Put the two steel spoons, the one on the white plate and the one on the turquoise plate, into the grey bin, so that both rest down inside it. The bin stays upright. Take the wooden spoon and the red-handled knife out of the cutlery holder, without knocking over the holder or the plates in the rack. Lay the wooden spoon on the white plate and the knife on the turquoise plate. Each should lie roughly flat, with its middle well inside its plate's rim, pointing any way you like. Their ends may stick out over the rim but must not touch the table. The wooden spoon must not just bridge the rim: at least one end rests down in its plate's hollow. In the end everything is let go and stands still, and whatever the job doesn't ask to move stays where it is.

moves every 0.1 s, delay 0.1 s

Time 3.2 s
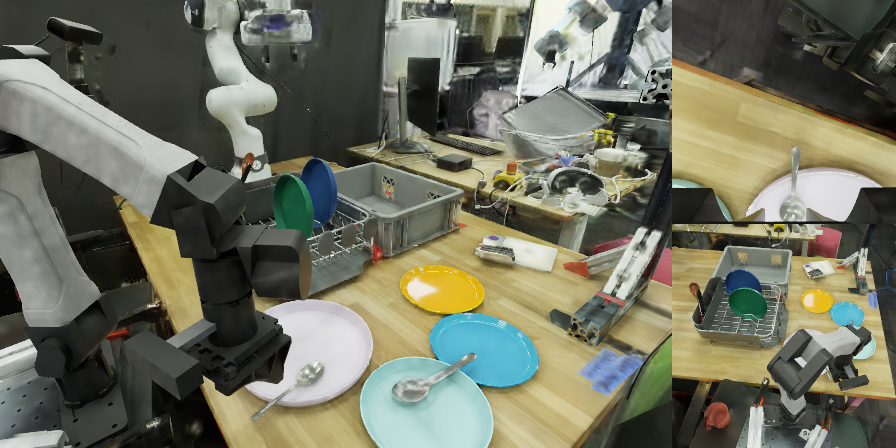C526 R474602342498600492417503556036

R495503499
hold
hold
hold
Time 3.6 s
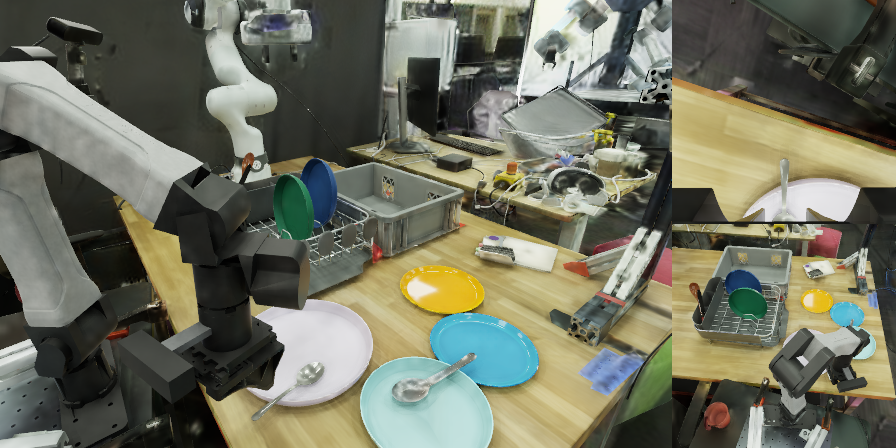C526 R471603341493599492418499558036

hold
R500509500
R500518499501500499500
R500529498501501498500
R504533497501502496500
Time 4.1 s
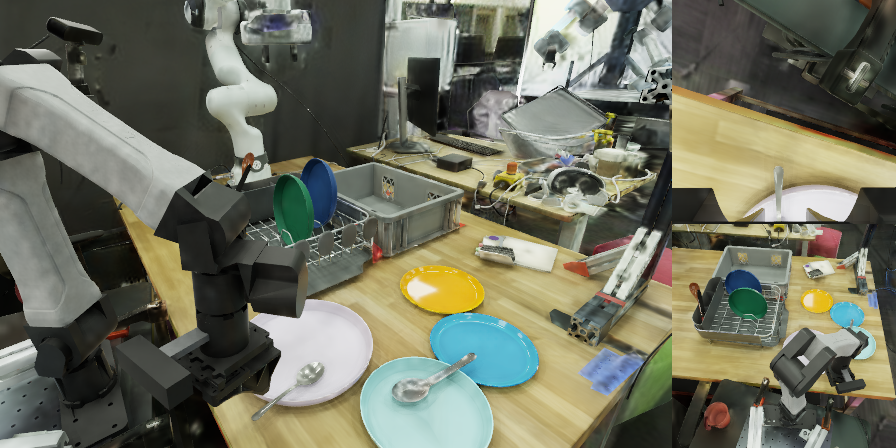C526 R469607341490599492419496558036

R511529497501501493500
R516523497500500492500
R519516498500500491500
R519512499500499491500
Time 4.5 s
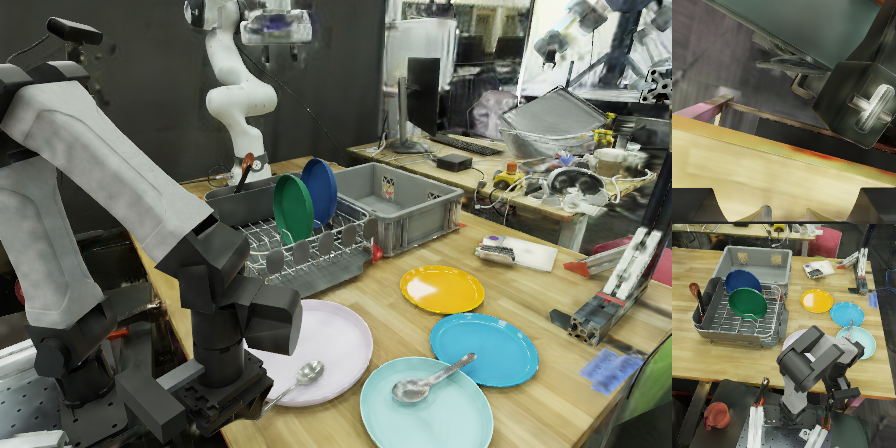C526 R466617341487599493420494560036

R516509499500499492500
R514508499500499494500
R513504500501499494500
R512502500501499495500
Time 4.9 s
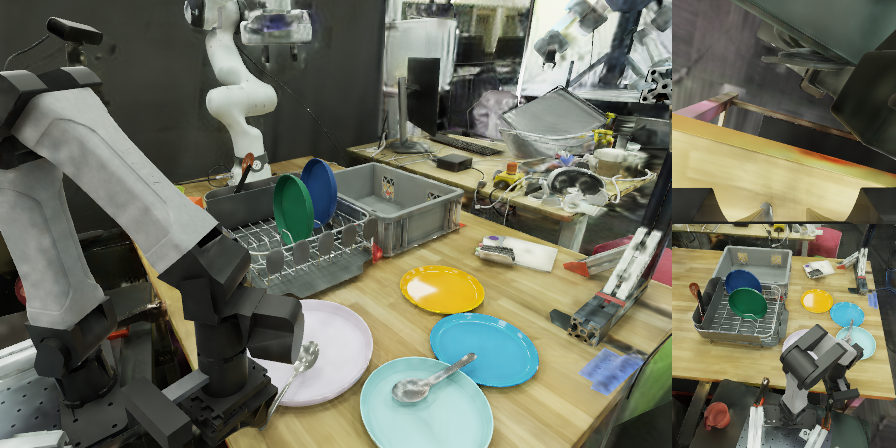C526 R468620340490599492420497560036

R511500500501499495500
R510500501501499495500
R510499501501499496500
R509499501501499496500
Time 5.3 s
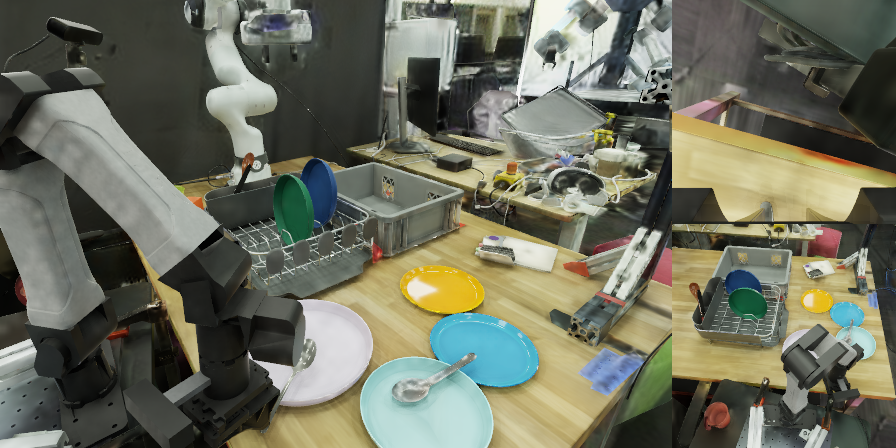C526 R468621340491599492420498560036

R508499501501499496500
R506499501501499497500
R504499501
R501499502
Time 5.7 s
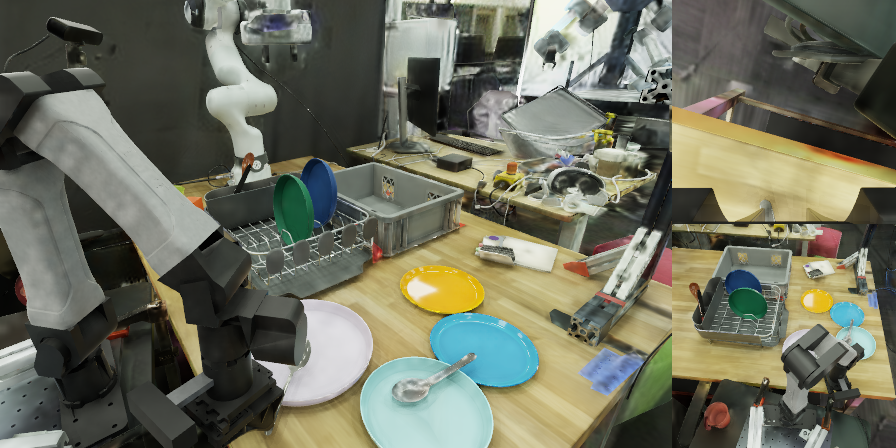C526 R470621340494599492420500560036

R500500502
R500500502
R499500502
hold
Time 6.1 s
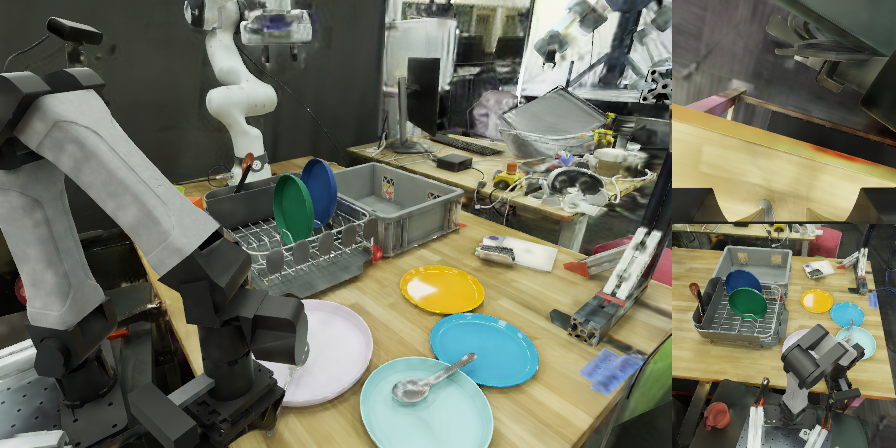C526 R471621340495600492420501560036

hold
R499494501
R499488500
R499482500
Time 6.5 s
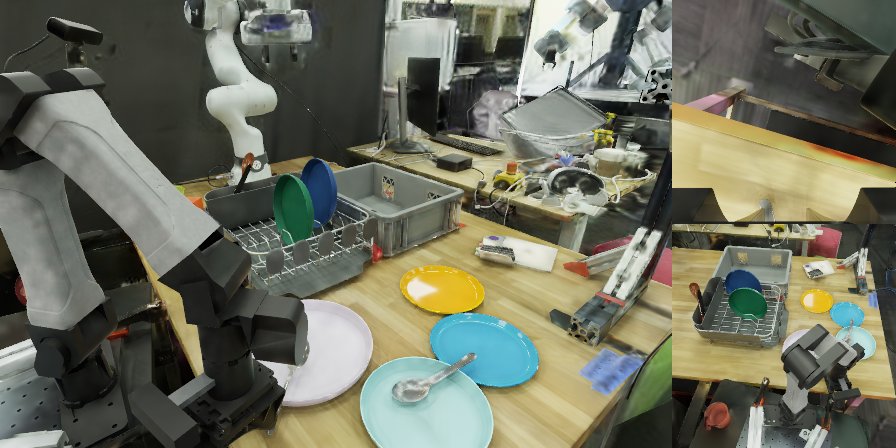C526 R471621340495600492420500560036

R501476500500499500500
R506468499499492499500
R509465499498486499500
R510467498498481499500
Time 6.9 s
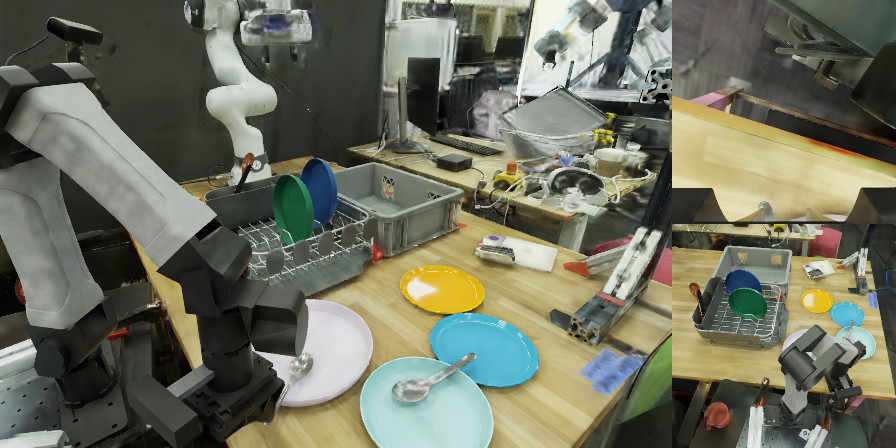C526 R471616340494600493418499557036

R508470499498478500500
R503475499498480501500
R501479499497482502500
R499484499497487502500
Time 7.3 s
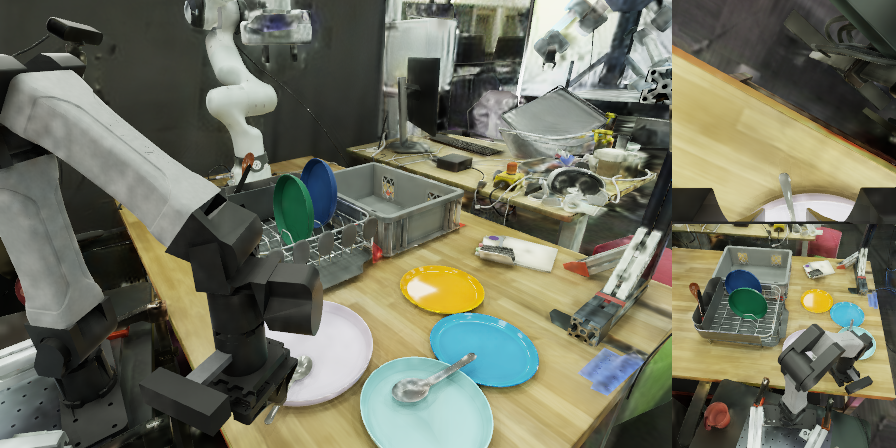C526 R475609340497600492409501541036

R499487499497489502500
R498490498498493502500
R499491498498496501500
R499492497498498501500
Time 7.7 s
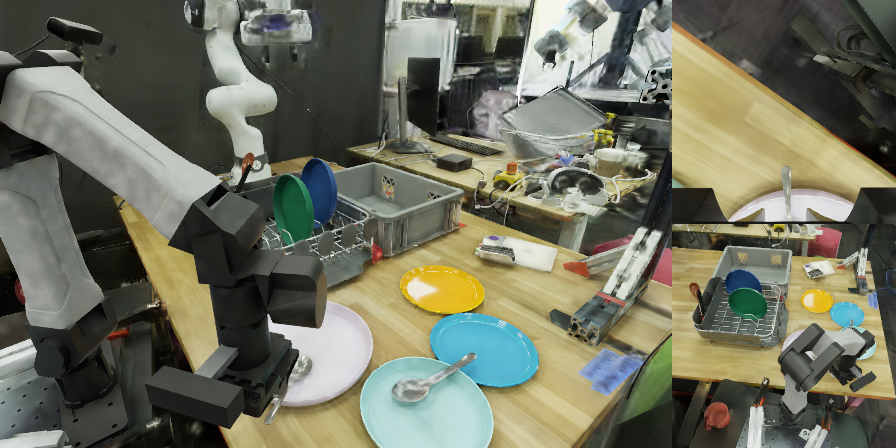C526 R475607340498600492405500532036

R500493498
R500493498
R501493498
R501494497
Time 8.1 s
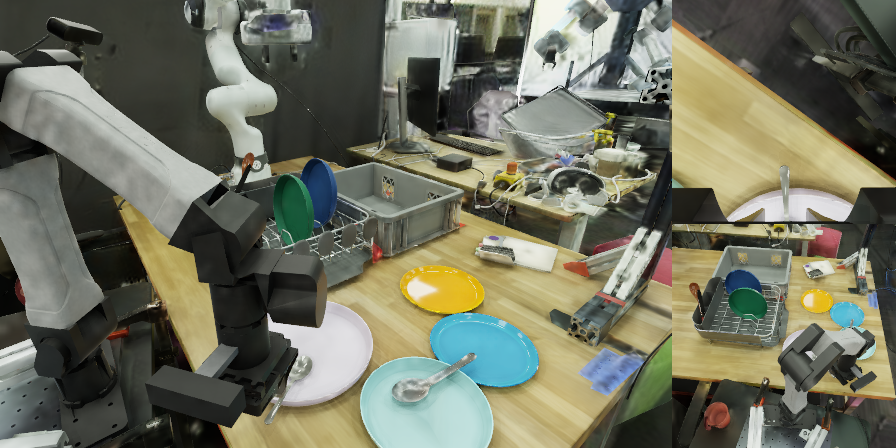C526 R475607341497600492405499531036

R500495497
R499497497
R499499498
R500499498
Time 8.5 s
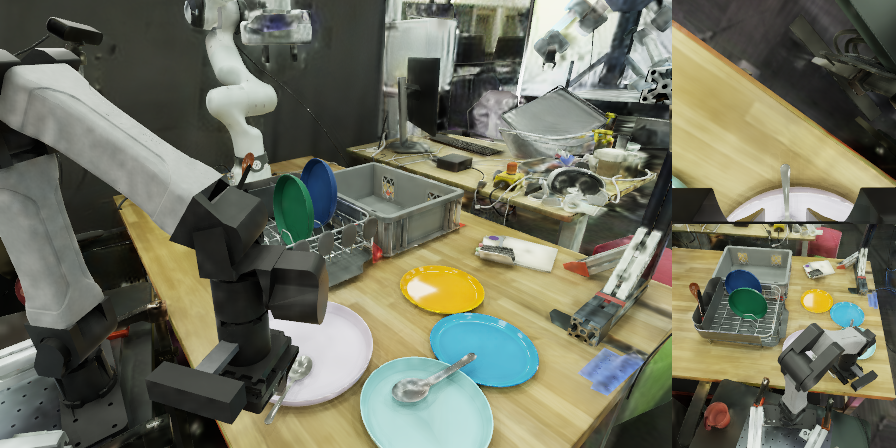C526 R475606340496600491405499531036

R501498499
R501498500
R501498500
hold
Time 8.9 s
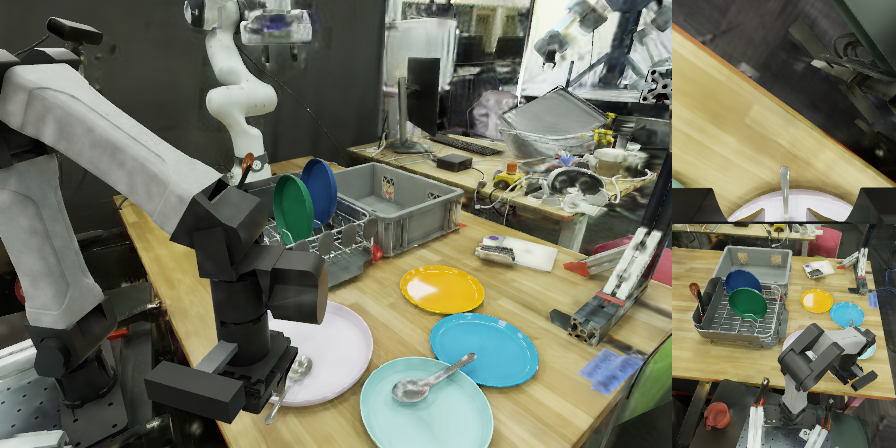C526 R475606340496599490405499531036

hold
hold
hold
hold
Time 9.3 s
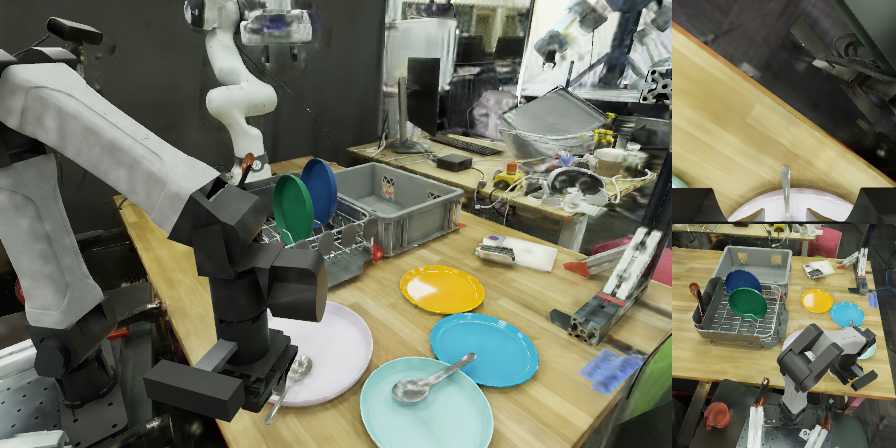C526 R475605340497599490405500531036

R500512501500499500500
R500524500
R500534500500498500500
R498543500
R498541500
R500535499
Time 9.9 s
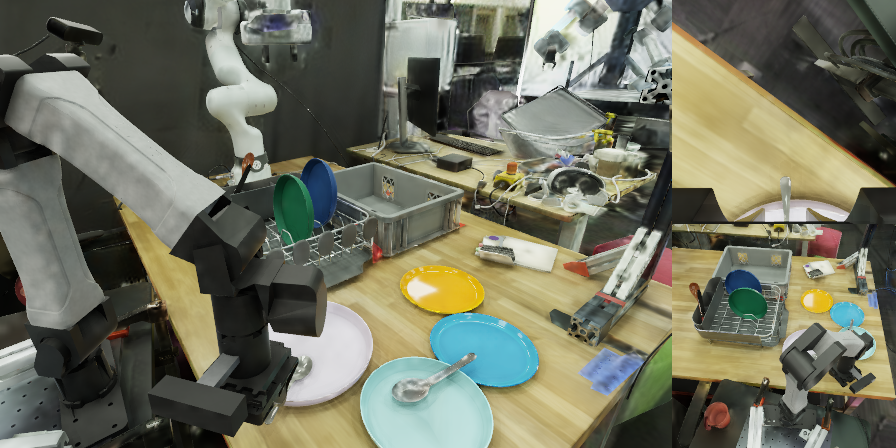C526 R474612340497599490405500530036

R502527499
R501523499
R498520499
R496517500
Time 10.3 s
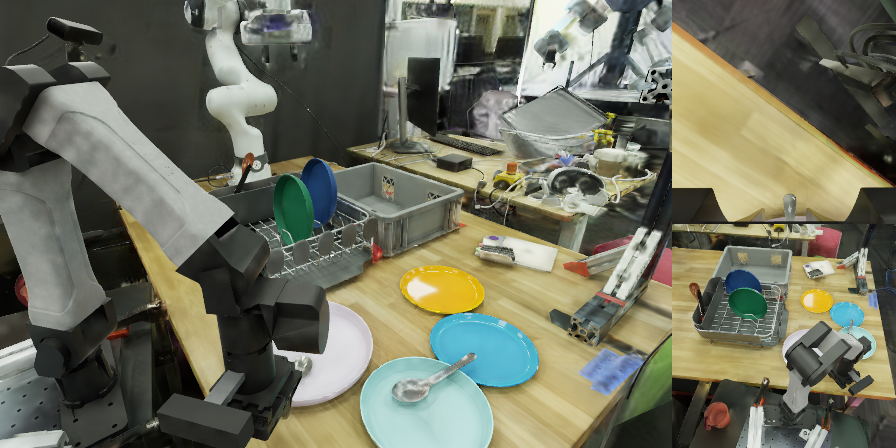C526 R476617340499599490404502529036

R495515500
R494514500500499503500
R493514500500499503500
R493514500500499503500
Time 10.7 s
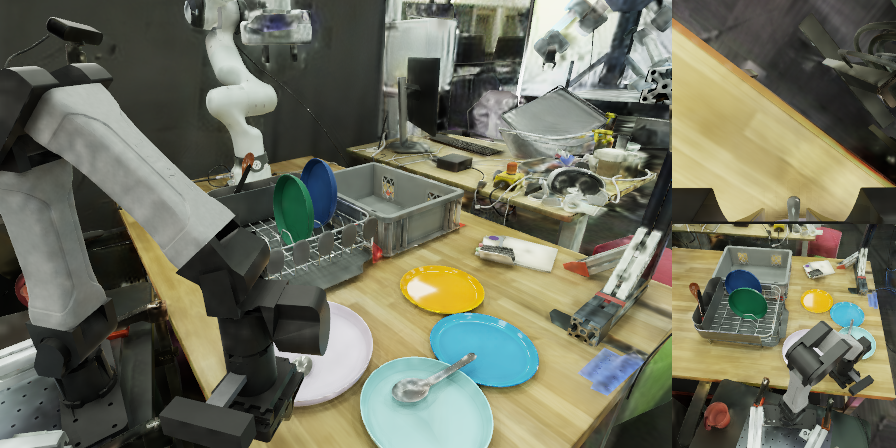C526 R476617339500599490404503529036

R493512500500500503500
R496507500
R500502500
hold
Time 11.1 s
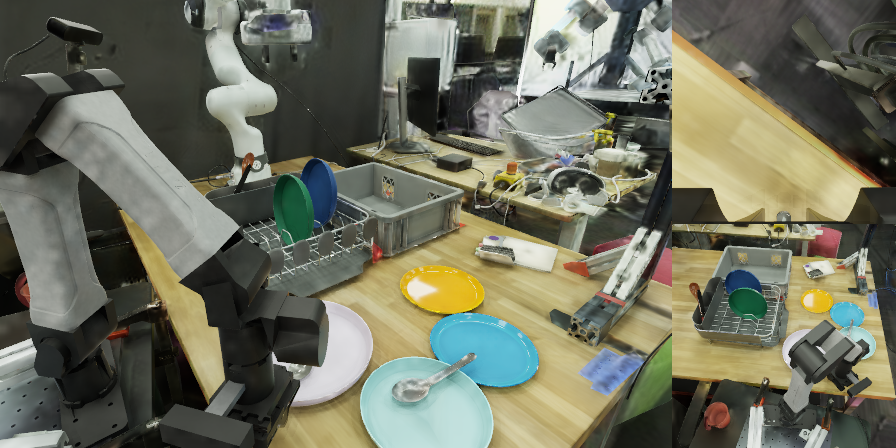C526 R474621340497599490404500528036

hold
hold
hold
R499500500501500500464
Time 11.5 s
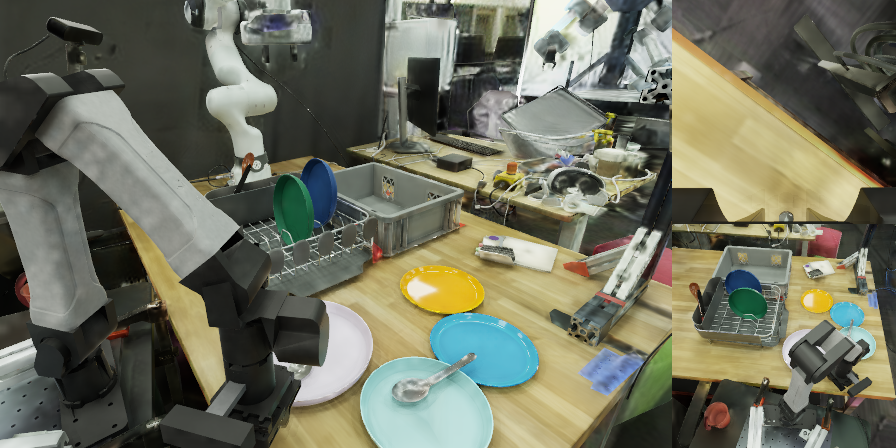C526 R475621339497599490404500528036

R499500500501500500464
R499500500500500500477
R499500501500499500492
R499500501501500500492
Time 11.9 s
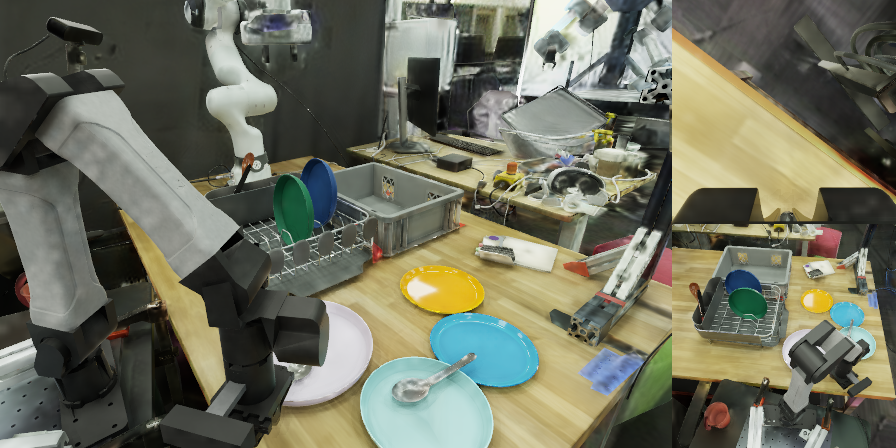C526 R475621339498599490404501528009

R499500500500500500492
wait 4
R499488501500498500492
R499476501500497499492
R501456504500492496492
R504437507500488493492
R517430525499476487492
R523433543498466483492
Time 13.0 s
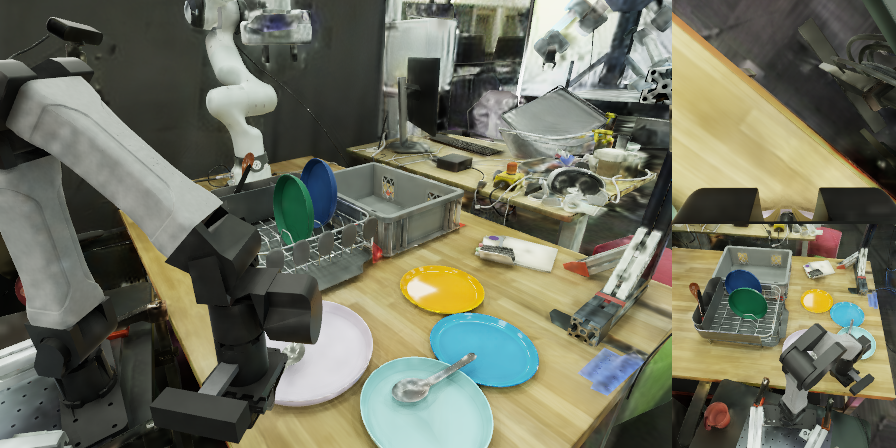C526 R475611340502599489402505521009

R525443562497457481492
R525448568496454479492
R530448569495452476492
R537444570494452471492
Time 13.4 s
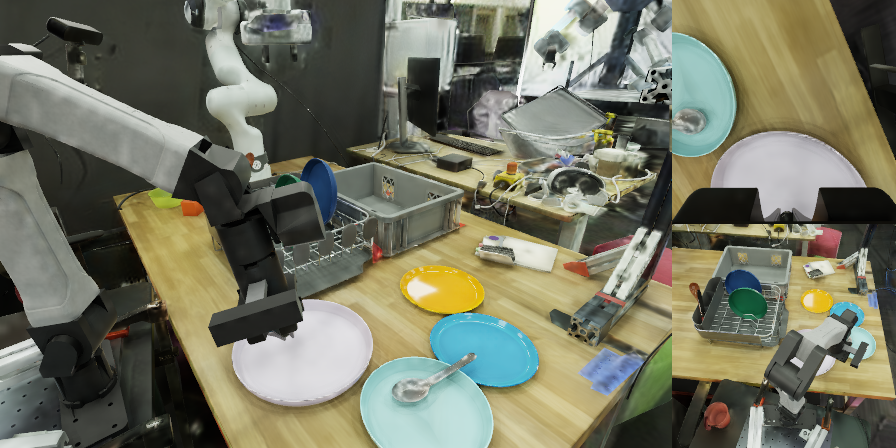C526 R481596359524597492405522477009

R543440570494452467492
R546437571493452464492
R547436571493453462492
R547437572492454461492
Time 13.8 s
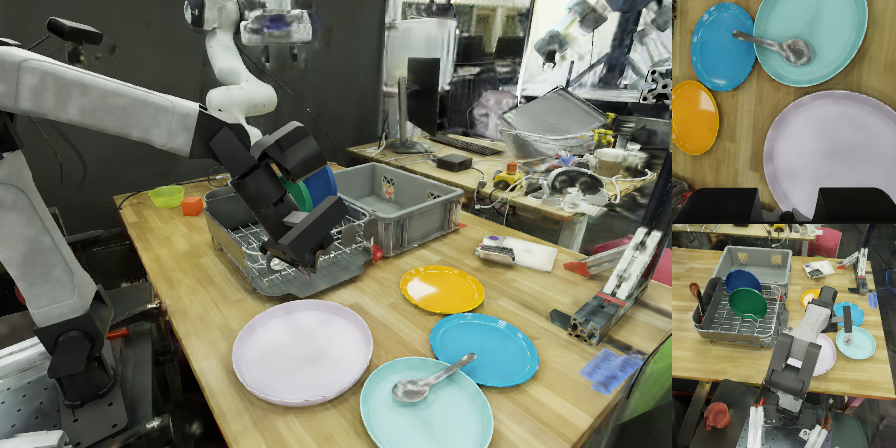C526 R489583381550587507438541433009

R547440574491456460492
R546442576490457459492
R546442579491459458492
R546439581493461457492
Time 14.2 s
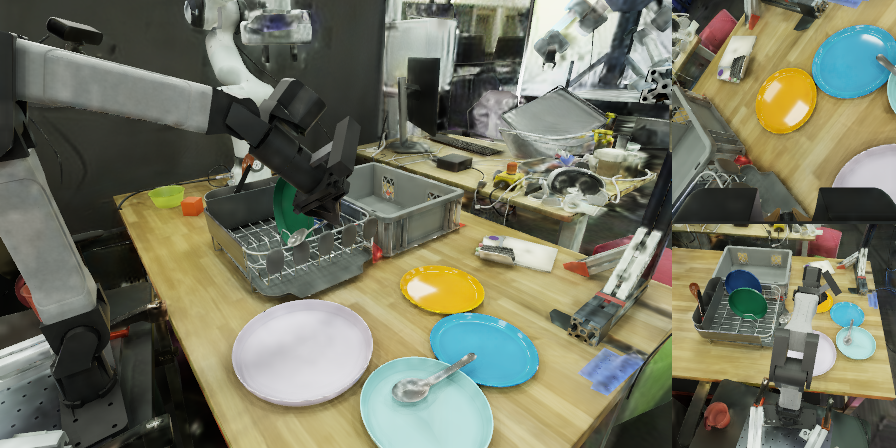C526 R501570403569567528490547412009

R546438585495464458492
R544439588496465459492
R541443590497468461492
R538447591498471463492
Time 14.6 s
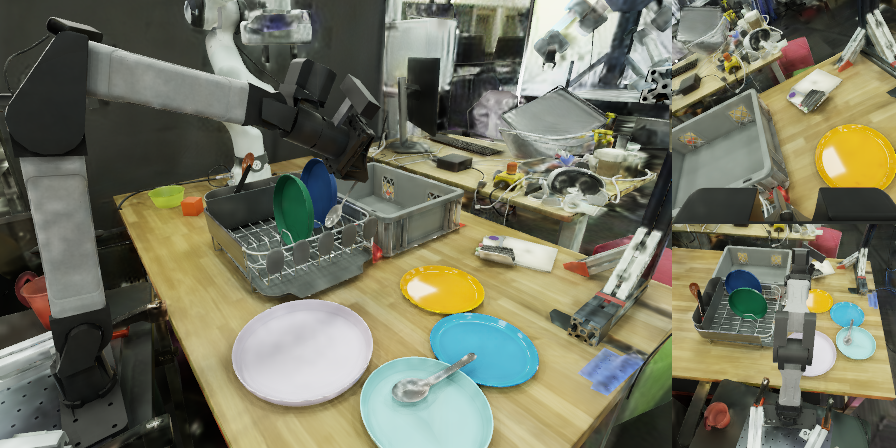C526 R514559427575544549536535413009

R534455592499474466492
R531460593500477468492
R523472594500479470492
R516481595501481472492
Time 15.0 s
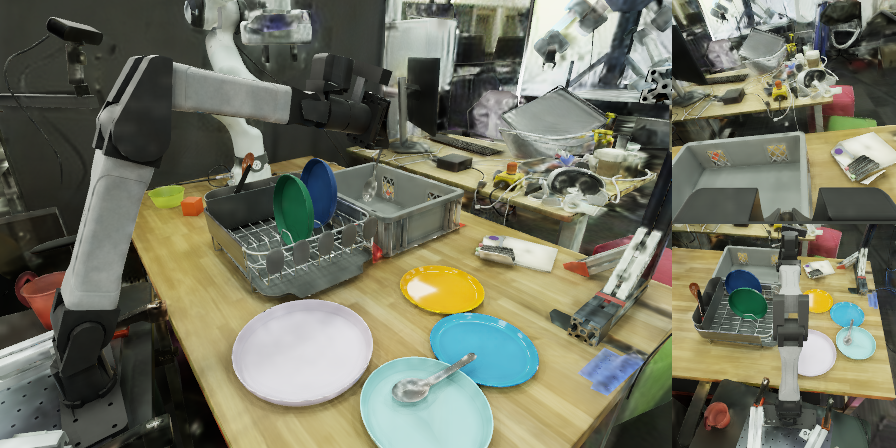C526 R528550458571521568566514427009

R507500587500484476492
R502516578499486480492
R501533553496490489492
R504542533495493495492
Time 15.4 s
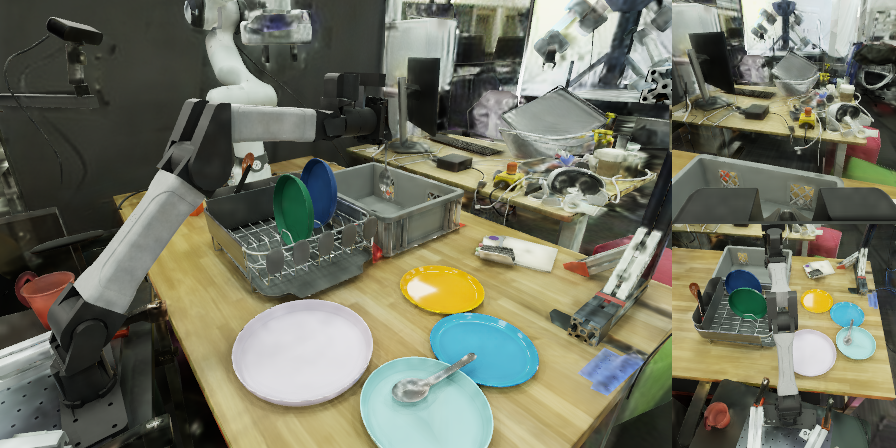C526 R531557483563510577577499437009

R505546515494496500492
R505545509494497502492
R504541507495498503492
R503540506496498504492
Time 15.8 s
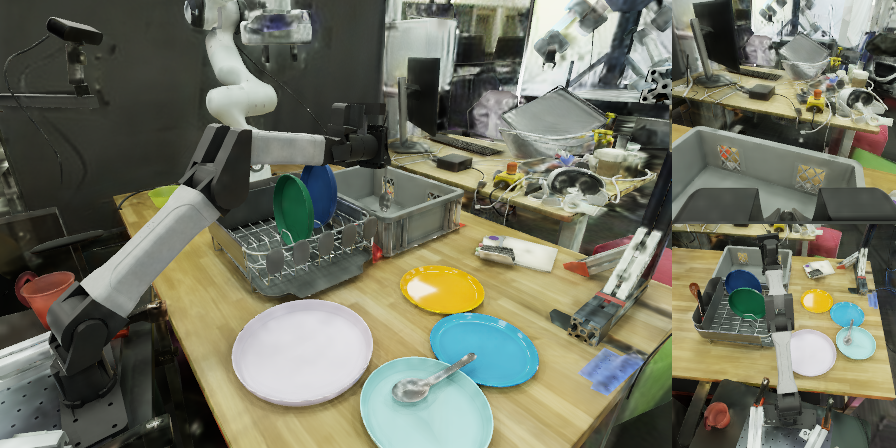C526 R532572486562517577578496438009

R502538504496498504492
R502535503496498504492
R502527503497498504492
R502521502498498503492
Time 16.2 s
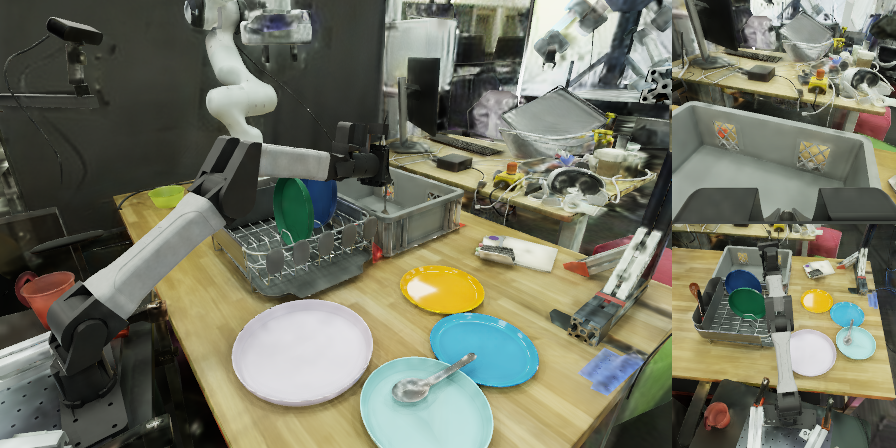C526 R532586487561524576579496438009

R501515502498498502492
R501511501499498502492
R501508501
R501506501
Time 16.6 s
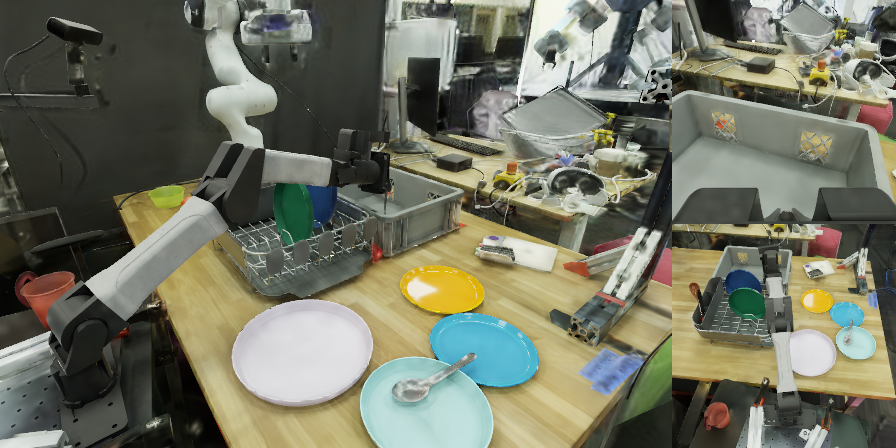C526 R532589487560525576579496438009

R501505501
R501505501
R501505501
R501505501
R501505500
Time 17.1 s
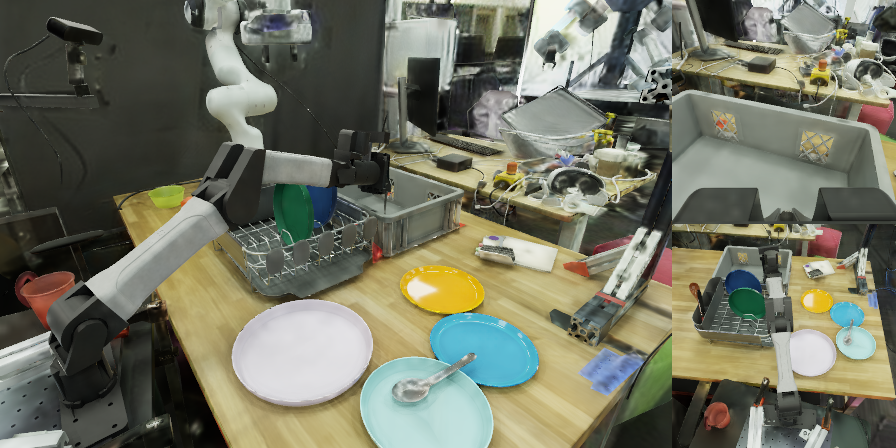C526 R532590487560525576579496439009

R501503499
R500501499
hold
R500498501
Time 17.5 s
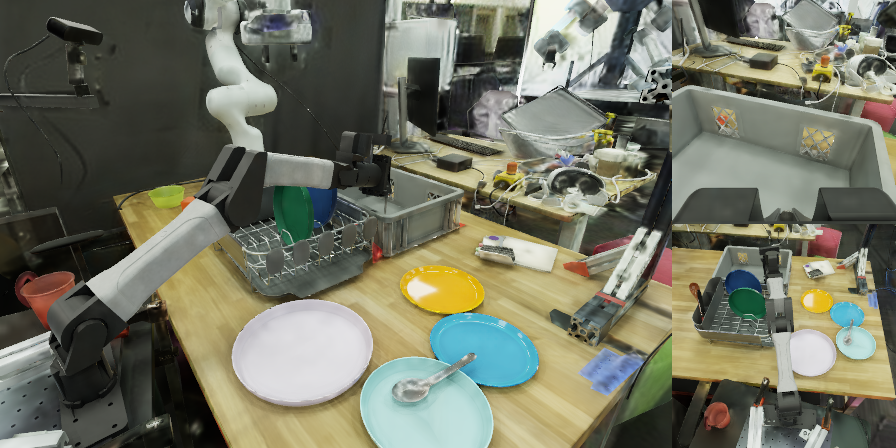C526 R533591487559527576580497440009

R499498501
R499498501
hold
hold
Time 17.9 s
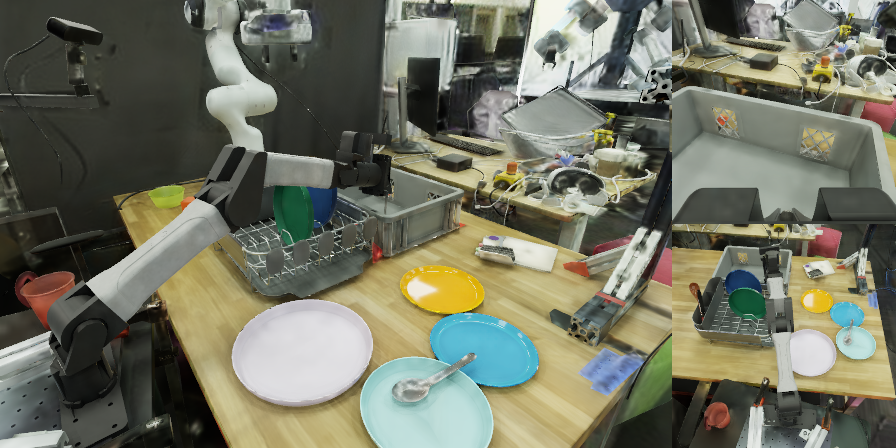C526 R533591487559527577580497440009

R500500501500500500522
R500499501500500500522
R500499501500500500520
hold
R499503500
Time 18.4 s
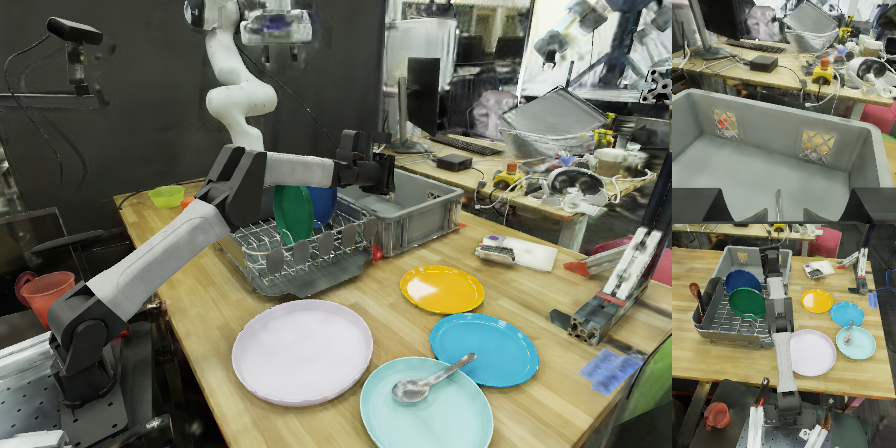C526 R533590487559526577580497440030

R499504500
R499504500
R499504500
R499503500
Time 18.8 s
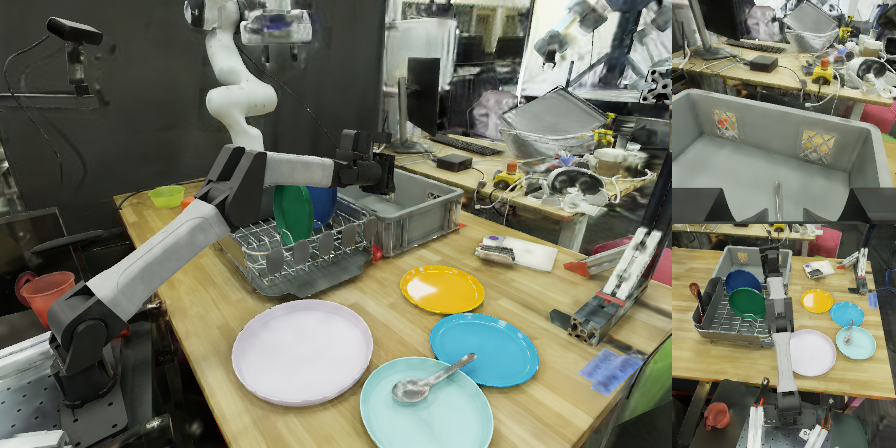C526 R533590487559526577580497440030

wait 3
R500490499501501499500
R500479498502501498500
R502461491503502497500
R505444484503503496500
R513444460498506500500
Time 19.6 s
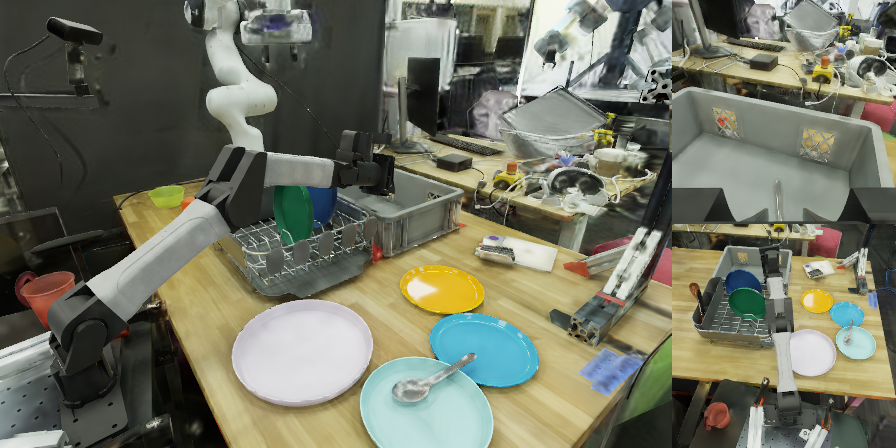C526 R533591487558527576580497440030

R523442437494510503500
R527447416490513507500
R527458405487515509500
R517475402484515512500
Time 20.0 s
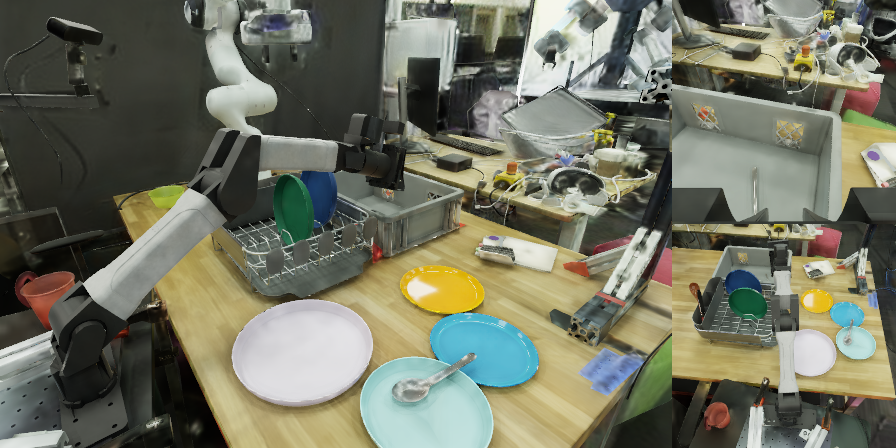C526 R541581467563538567573498432030

R506490404482513515500
R499501406481512516500
R497504407482512517500
R499505405483512516500
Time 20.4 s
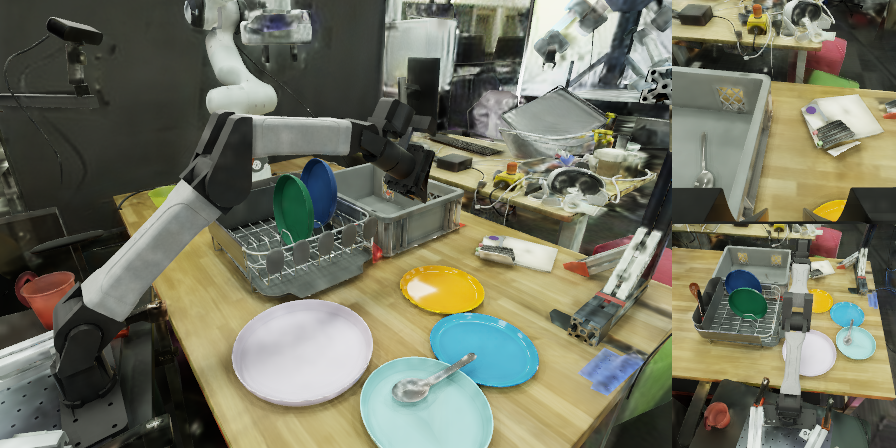C526 R545583443564556554566498425030

R501503404484512515500
R504501405486512513500
R506499409488511512500
R506499413489510511500
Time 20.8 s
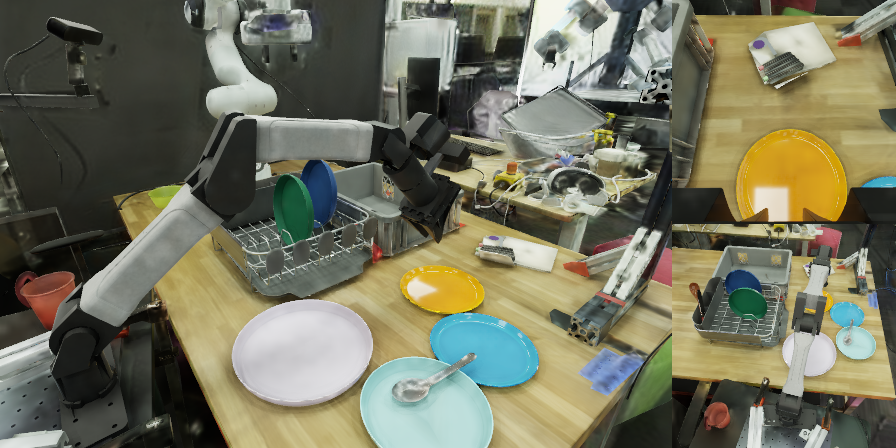C526 R547592414556575535556498417030

R505506416490509511500
R498522416490509515500
R491536416491508519500
R485535424492507520500
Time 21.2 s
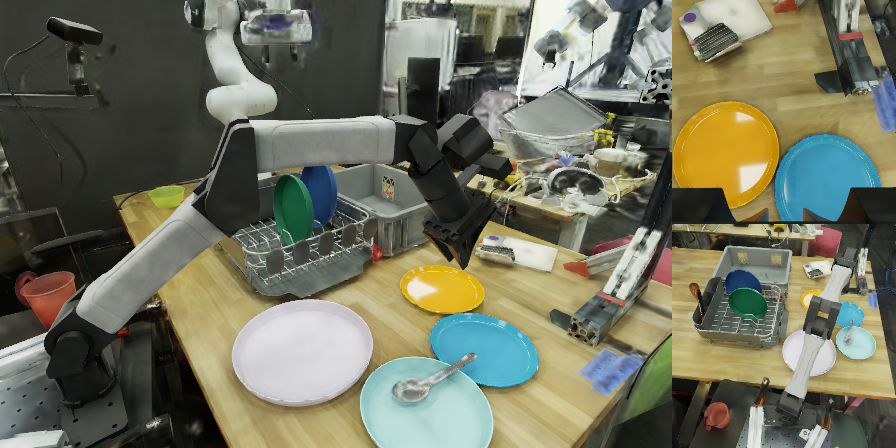C526 R551592388552582523545496411030

R484526434494506517500
R485513452496504512500
R487504466498502508500
R491500478499500505500
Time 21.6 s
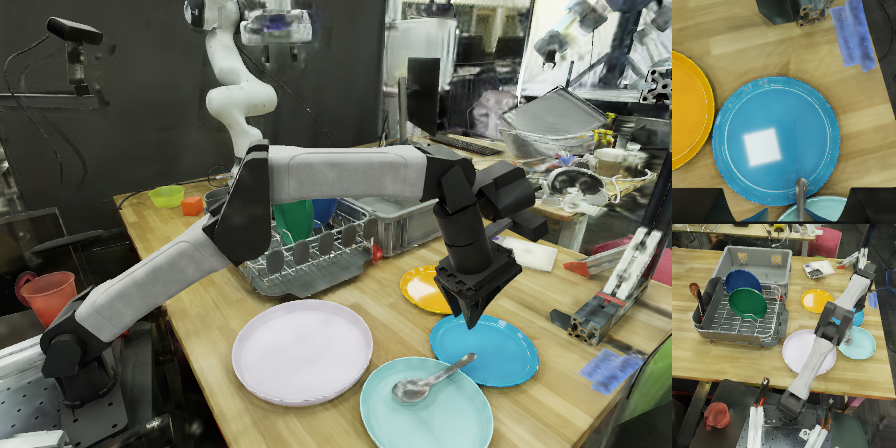C526 R547602366538592513537498407030

R494500485500500504500
R496500490
R497500491500499502500
R497500491
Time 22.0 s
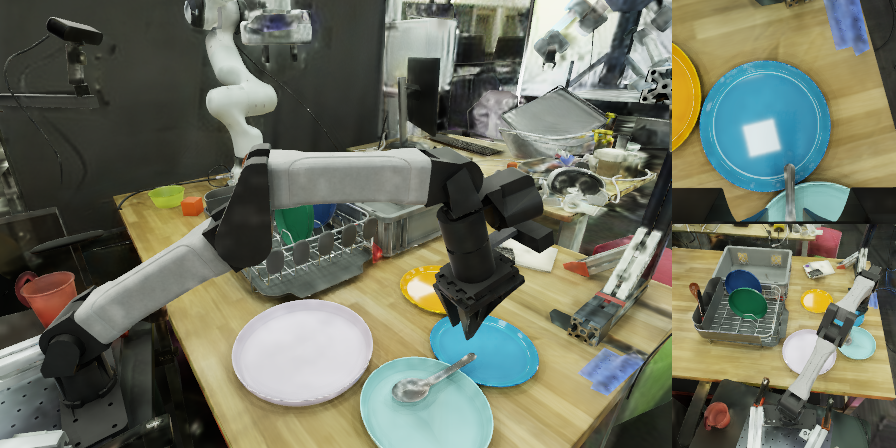C526 R545602362534593512536499407030

R498500493
R500499495
R501499497
R501498497
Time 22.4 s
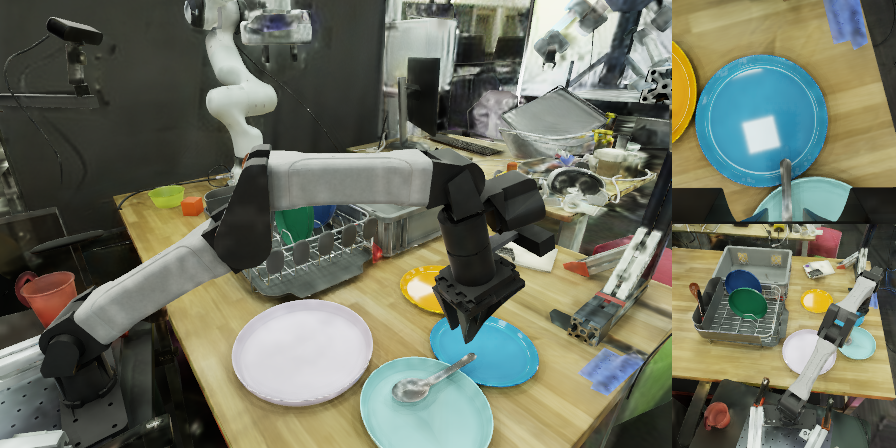C526 R544603361533594512536499407030

R501498497
R501498498
R501498499
R501498500
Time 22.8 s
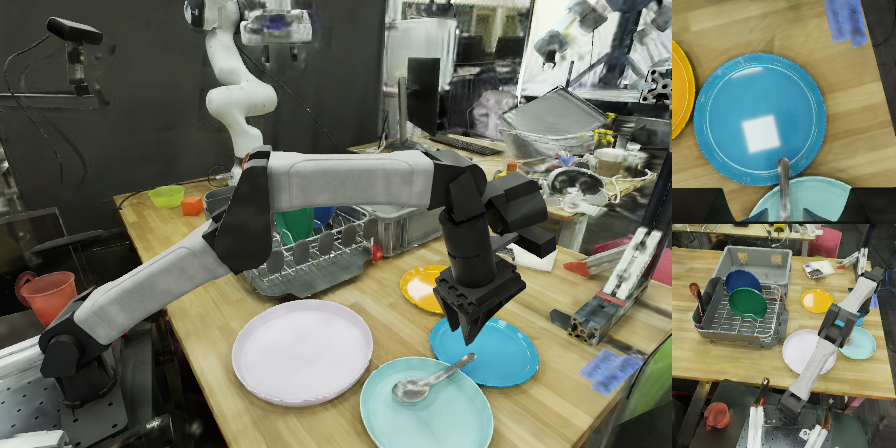C526 R545603360532594512537499407030

R501498501
R501498501
R501498501
R501498501
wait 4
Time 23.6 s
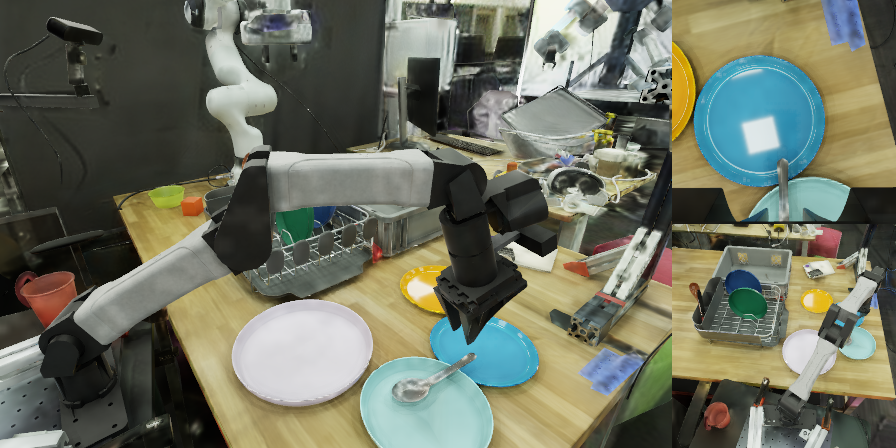C526 R545602360533594512537499407030

hold
R502509502
R505518503
R509530505
R513541506
R514541506
R514535505
R515521505500500496500
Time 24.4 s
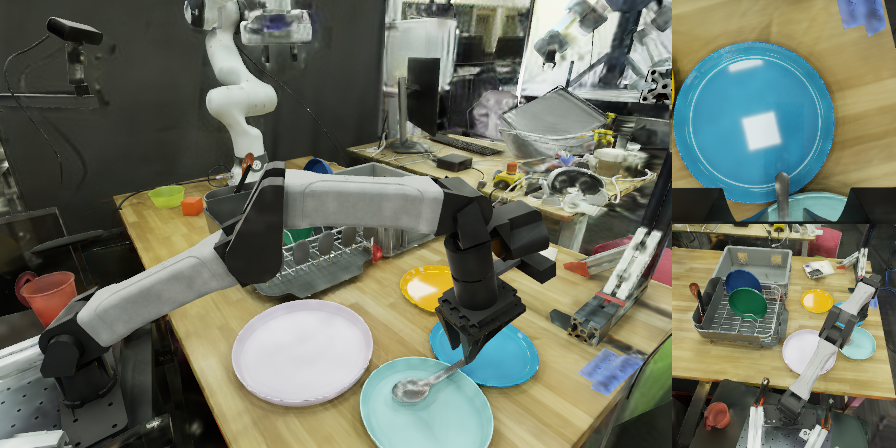C526 R545616360528595512537501407030

R516511505500500494500
R514507505500500494500
R512508505500500495500
R509509505500500497500
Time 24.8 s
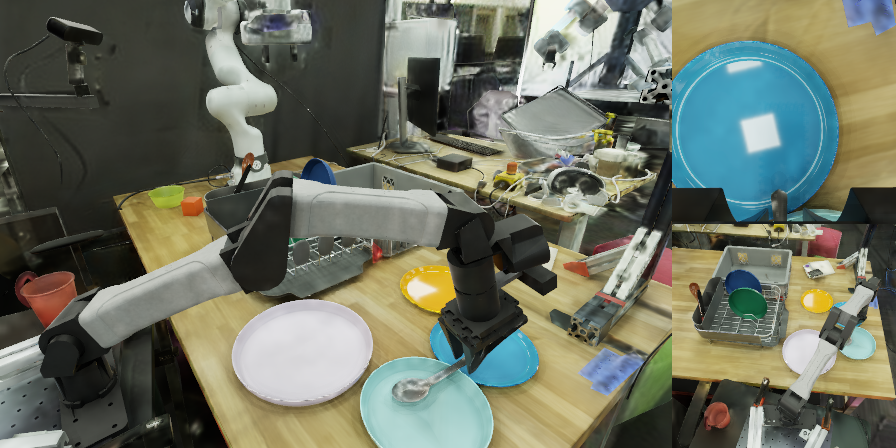C526 R548617360531594512537500407030

R505509504
R504509504
R504507504
R504505504
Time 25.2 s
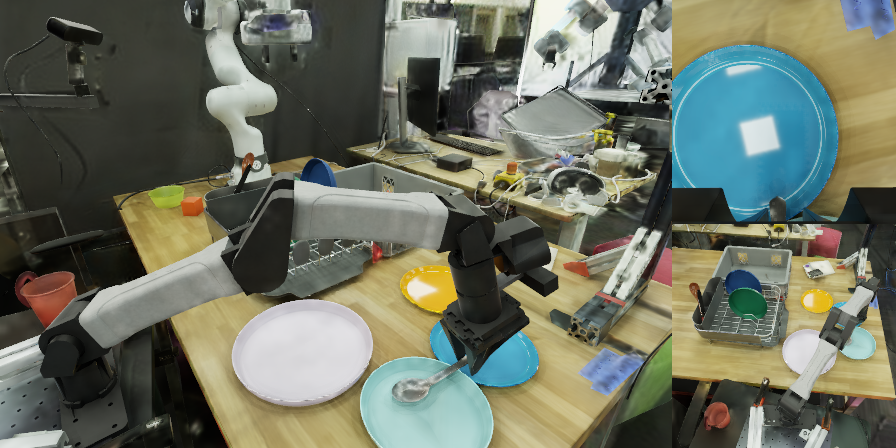C526 R548618360531594512537500407030

R504505504
R505504504
R504503504
R502503503
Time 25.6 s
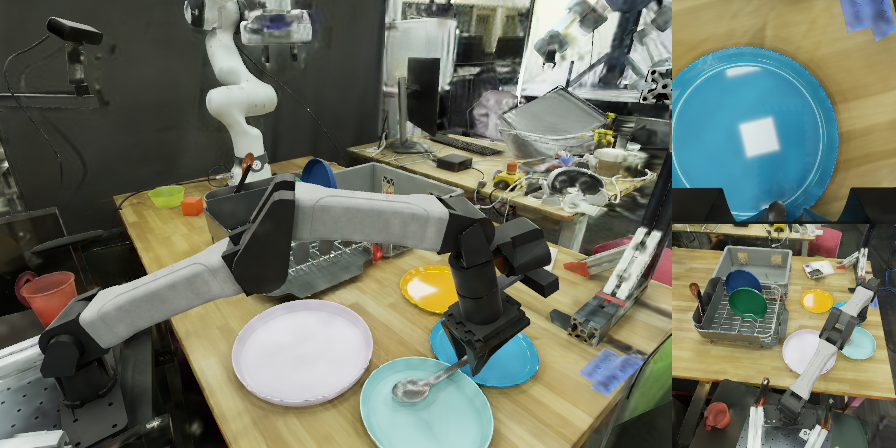C526 R549619360532594512537499407030

R501500502
hold
hold
hold
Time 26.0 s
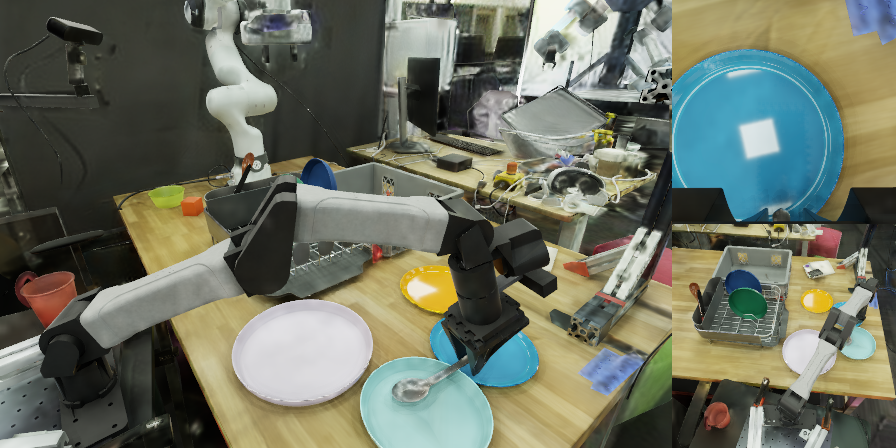C526 R550620361532594512538499407030

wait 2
R499499499500501500470
R499499499500501500470
R499499500500501500484
R499499500500500500490
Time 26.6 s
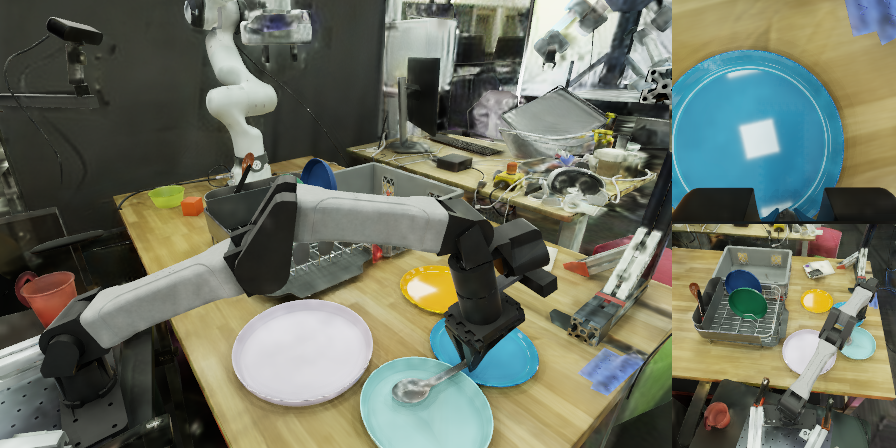C526 R550620361532594512537499407011

R499499500500500500490
R499499500500500500490
hold
hold
hold
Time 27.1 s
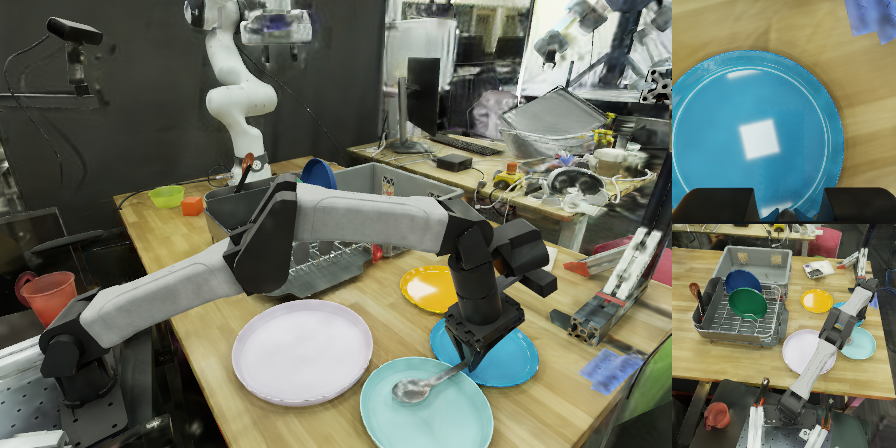C526 R550620361533594512537499407011

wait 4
R502488501501500498490
R505477502501500495490
R510458506502499490490
R516438510502499485490
